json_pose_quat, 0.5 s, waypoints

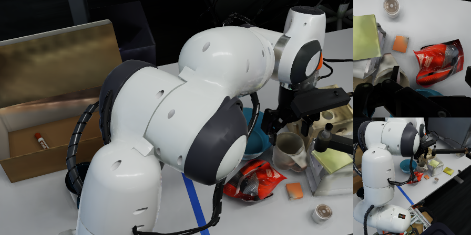R 285 -502 221, -28 5 -96, -7 99 7, 89. Camera -249 -48 1129, 59 -18 -79, -29 -96 0
{"arm": {"position": [0.285, -0.502, 0.221], "rotation": [0.139, 0.041, -0.989, -0.032], "gripper": 0.089}}

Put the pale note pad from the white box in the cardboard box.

{"arm": {"position": [0.258, -0.626, 0.195], "rotation": [0.112, 0.113, -0.987, 0.011]}}
